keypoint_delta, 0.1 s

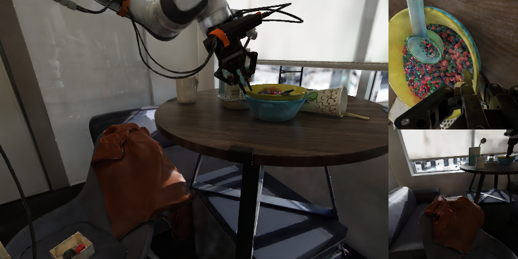R 145 121 615, 44 90 2, -90 44 -4, 15. Camera 209, -2 36 93, 100 5 0

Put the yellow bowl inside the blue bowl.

R501501501504499496496503496
